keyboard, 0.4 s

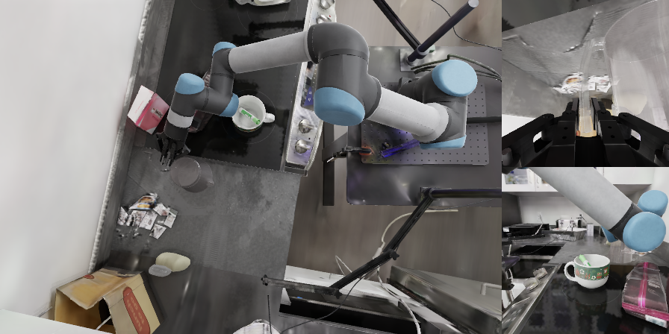R -284 1079 121, -38 57 -73, 89 -1 -46, 14. Camera 1186, 0 100 9, 100 0 0

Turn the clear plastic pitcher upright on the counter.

> w1 x14
